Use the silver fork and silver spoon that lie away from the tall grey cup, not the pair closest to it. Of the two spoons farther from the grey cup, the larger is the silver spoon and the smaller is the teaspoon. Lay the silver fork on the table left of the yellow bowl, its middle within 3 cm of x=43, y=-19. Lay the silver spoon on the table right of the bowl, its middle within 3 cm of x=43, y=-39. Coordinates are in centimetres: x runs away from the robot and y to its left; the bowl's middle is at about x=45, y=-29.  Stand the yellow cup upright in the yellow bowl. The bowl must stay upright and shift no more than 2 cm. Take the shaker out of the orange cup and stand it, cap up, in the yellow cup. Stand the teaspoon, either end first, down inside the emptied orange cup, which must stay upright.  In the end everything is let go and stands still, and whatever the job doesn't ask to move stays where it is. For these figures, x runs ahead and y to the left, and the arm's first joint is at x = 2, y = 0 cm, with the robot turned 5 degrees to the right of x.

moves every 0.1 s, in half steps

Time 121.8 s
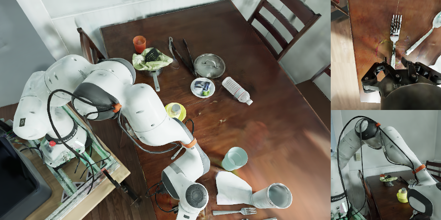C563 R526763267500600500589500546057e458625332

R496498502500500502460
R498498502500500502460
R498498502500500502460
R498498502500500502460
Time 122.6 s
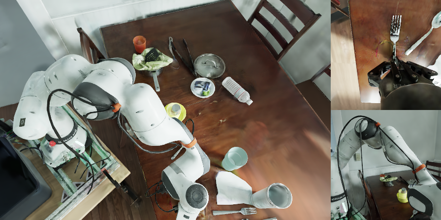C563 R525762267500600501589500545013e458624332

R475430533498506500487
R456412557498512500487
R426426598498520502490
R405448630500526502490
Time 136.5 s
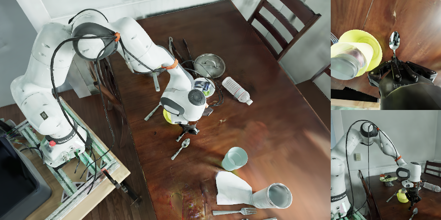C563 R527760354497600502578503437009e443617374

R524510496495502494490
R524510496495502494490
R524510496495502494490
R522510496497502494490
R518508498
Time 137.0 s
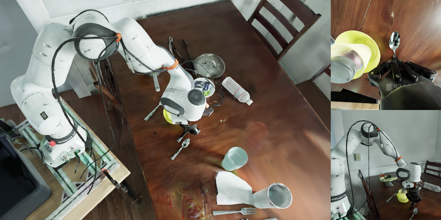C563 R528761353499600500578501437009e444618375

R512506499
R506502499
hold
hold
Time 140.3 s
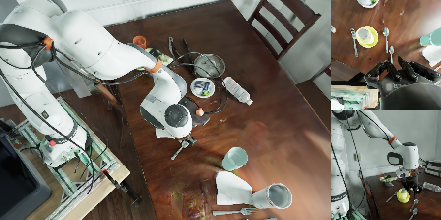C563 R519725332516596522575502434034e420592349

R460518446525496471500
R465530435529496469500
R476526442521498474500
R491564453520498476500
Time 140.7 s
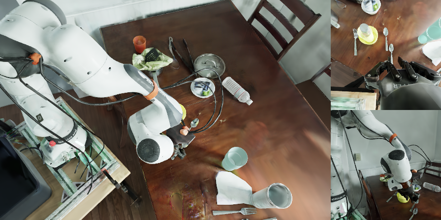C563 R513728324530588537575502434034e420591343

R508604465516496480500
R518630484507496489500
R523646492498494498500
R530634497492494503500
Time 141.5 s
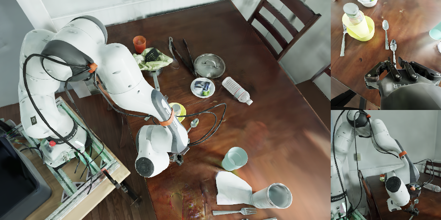C563 R515753326535583543575502434034e442606349

R520550484496496498500
R516544482
R514540484
R509536485
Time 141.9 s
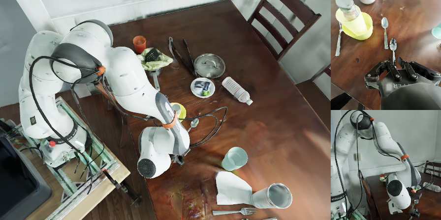C563 R516757326535583543576502435034e445609350

R503534486
R501528486
R503524486
R504520483
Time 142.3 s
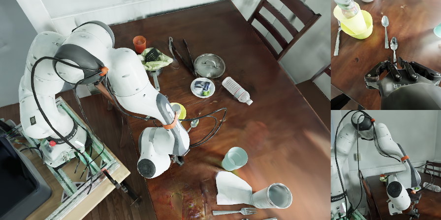C563 R516759327535583543576502435034e446610350

R504518483
R504518483
R505518485
R505514489
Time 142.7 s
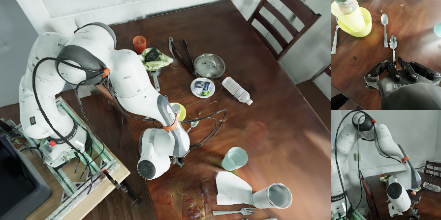C563 R516760325535584542576501435034e447611350

R503508494
R502502498
hold
R500496500
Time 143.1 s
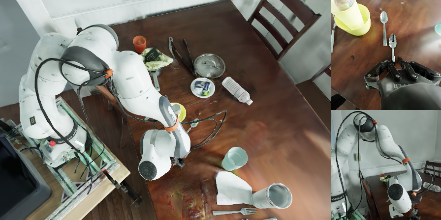C563 R517762324535584542577501436034e448612350

R500496500
R498496500
R498496500
R498496502
R498496502
R498496502
R498496502
R498496502
R498496504
R498496504
R498496504
R498496502
R498498500
hold
R496498500
R496500500
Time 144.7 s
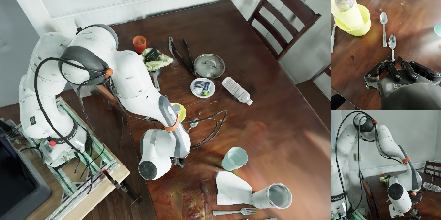C563 R517761325535584542577500436034e448612350

R496500500500502500466
R498500500500502500466
R498500500500502500469
R500500500498500500478
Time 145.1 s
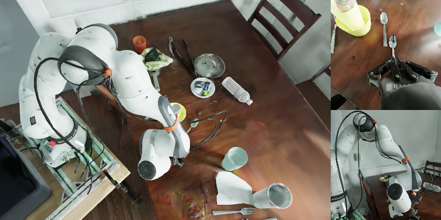C563 R516761325535584542576501435010e448611350

R498478500498500500488
R496456500498500500490
R494414499498500500490
R492378501498500502490
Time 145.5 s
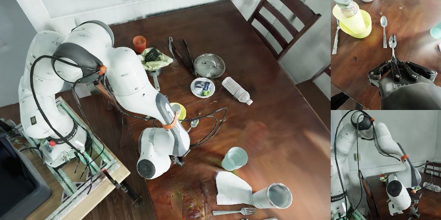C563 R517755324536584542576500435009e443607350

R486348522497492506490
R480330544493484507490
R469348588485468512490
R460372623479456514490
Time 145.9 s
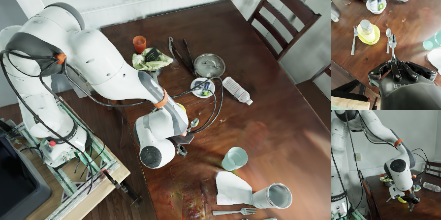C563 R515734331527587541584500445009e426595346

R453400648473446515490
R449420654469442513490
R449430650467440509490
R453434646464440506490
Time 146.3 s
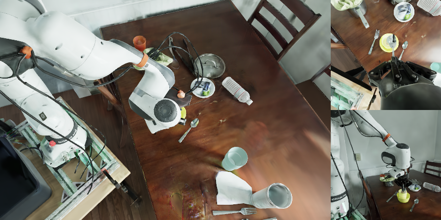C563 R507721356507594534597502475009e410588342

R456434643464440502490
R458434643464440500490
R458436643462438498490
R460438641462438498490
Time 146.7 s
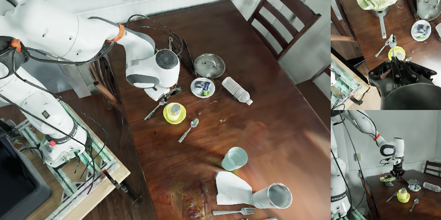C563 R499713380499598518600499509009e402586340

R466440640459438494490
R472444642459438492490
R475450643459438488490
R477456645458438484490
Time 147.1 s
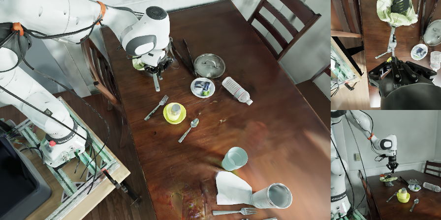C563 R490704404501600502590498544009e400586344

R481464649460436480490
R486472652459436476490
R488482656461436474490
R489488662463436470490
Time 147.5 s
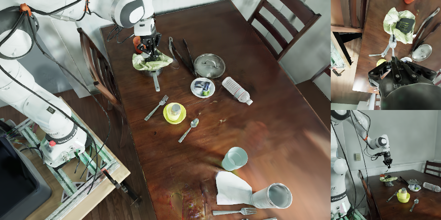C563 R483698428515598490568497573009e400586352

R489494666466436467490
R489498670470436465490
R490500672474436462490
R488500676478436460490
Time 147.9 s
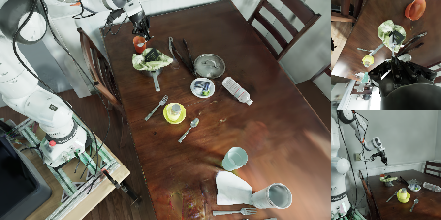C563 R477696452536592487537498593009e400589362

R488510680482436460490
R487520686488434459490
R490548678492438463490
R491572668496444464490
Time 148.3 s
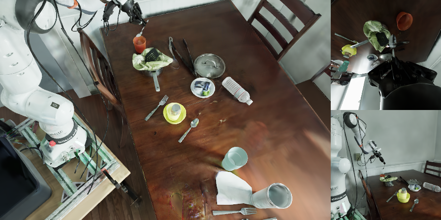C563 R471697475556583499503499600009e400593373

R498588641497456470490
R502592620500464476490
R505578592500474482490
R509560571503482486490
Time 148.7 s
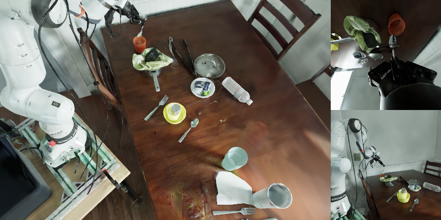C563 R468708489563577509485500599009e402599383

R511536551501490490490
R514520537501494492490
R513512531501496492490
R513510527501496494490
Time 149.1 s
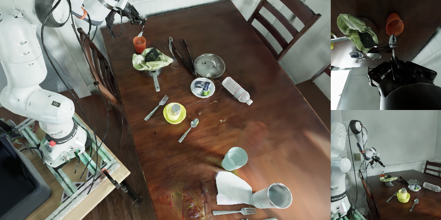C563 R468710491564576511483501598009e402601386

R513514525501498494490
R510514523501498494490
R508516521
R506514516
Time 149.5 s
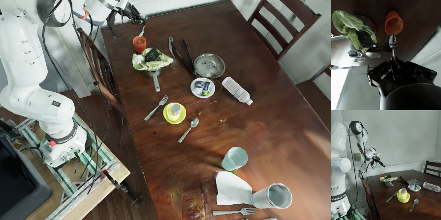C563 R469711494566575512482501598009e403602387

R503508510
R503502506
R502496500
R500494498
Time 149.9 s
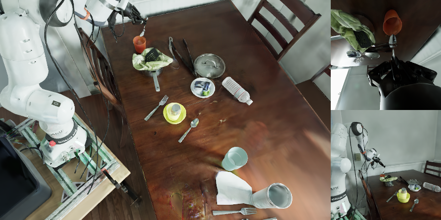C563 R470713495566574512482500598009e403603389

R500496496
R498496496
R497498494
R497498494
R497498494
R497498494
R497498494
R497498494
R497498494
R497498494
R497498494
R497500494
hold
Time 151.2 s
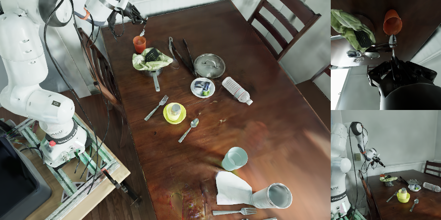C563 R470712495566574512482500598009e403603388

hold
hold
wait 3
R501520506
R501540510500500502490
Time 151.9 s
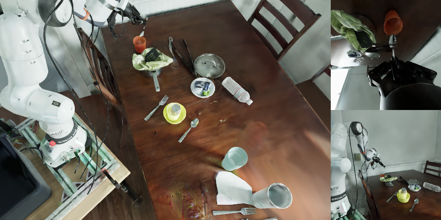C563 R469713494566574512481500598009e403603389

R497576510
R495608511500500504490
R495622511
R495624511498500504490
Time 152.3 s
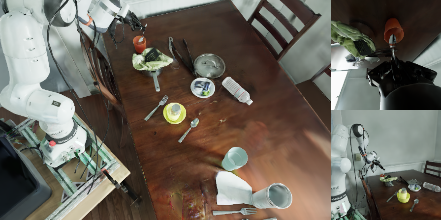C563 R467725493564576512481500598009e404607393

R499604512
R502582518
R506558521
R508544523
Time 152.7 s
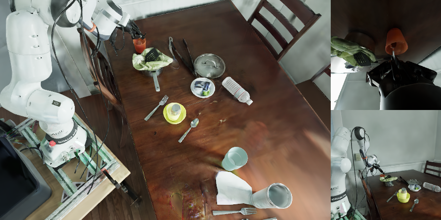C563 R466737492563577511481501598009e405612397

R506534519
R505530514
R505522514
R508518515
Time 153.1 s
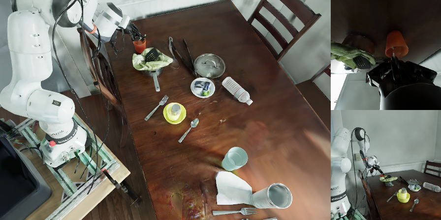C563 R465740492563577512481501598009e405613399

R508514515
R510512515
R510512515
R510512515
R508510515
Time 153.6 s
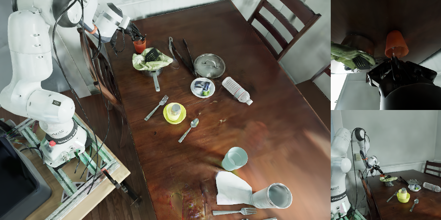C563 R466741493563577512481501598009e405614399

R505508514
R503506510
R502502504
hold
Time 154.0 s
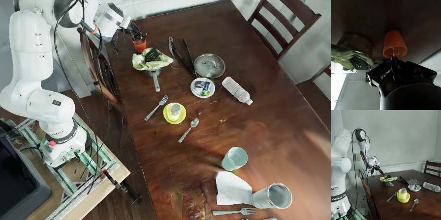C563 R466741494564576512481500598009e405615400

hold
hold
R500502496500502502535
R500502496500502502535
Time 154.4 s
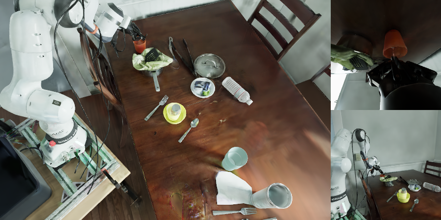C563 R466741494564576512481500598014e405615400

R489480493499500506534
R481456490497500512525
R467420487496500519516
R456390482494500525507
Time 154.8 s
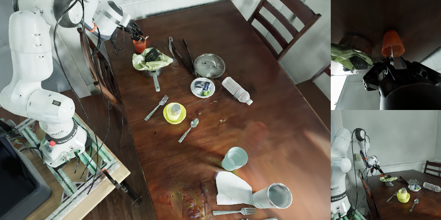C563 R465738496560579512482499598044e405614399

R455382476493498525500
R458388464490498523500
R466414461490498519500
R470438461489498515500
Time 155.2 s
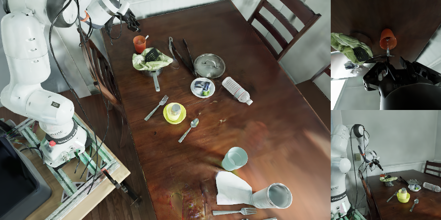C563 R461723497553584513482496598044e405606391

R476464464489498511500
R480480466489500509500
R485490467491500507500
R487490469491500507500
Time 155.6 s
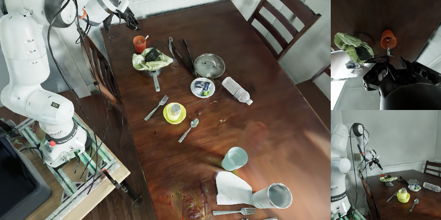C563 R460721496551585512482497598044e405604389

R487490471492500505500
R489488473492498505500
R490486477494498505500
R492488483
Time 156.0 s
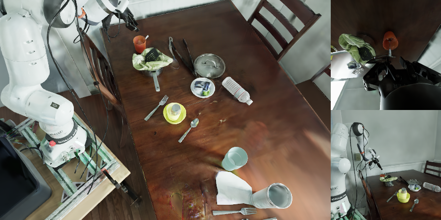C563 R458720493549586510482499598044e405603388

R497492488
R499498494
hold
R500504502
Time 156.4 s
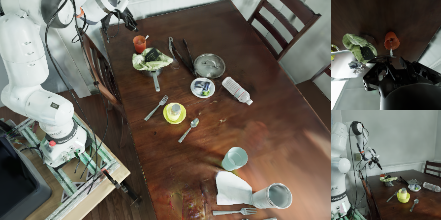C563 R458719492549587509481500598044e405602387

R501504506
R501502506
R501502506
R501502506
R501502506
R501502506
R501502506
R501502506
R501502506
R501502506
R501502506
R501502506
R501502506
R501502506
R500502504
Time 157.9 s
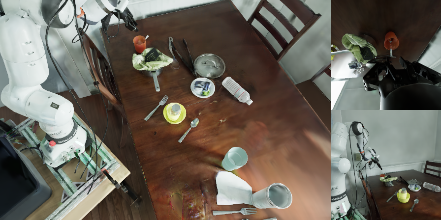C563 R458719492549587509481500598044e405602387

hold
hold
hold
hold
